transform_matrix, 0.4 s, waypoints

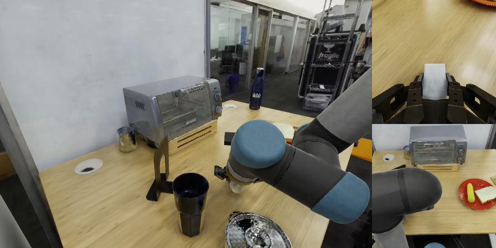R 391 110 33, 38 -49 -79, -78 -63 1, 32. Camera 165 494 401, 70 -59 -41, -65 -76 -2
matrix: 0.498 -0.778 0.383 0.391 -0.608 -0.628 -0.486 0.110 0.619 0.009 -0.786 0.033; gripper: 0.032

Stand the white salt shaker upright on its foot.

matrix: 0.620 -0.777 0.109 0.393 -0.765 -0.629 -0.137 0.109 0.176 0.002 -0.984 0.049; gripper: 0.015
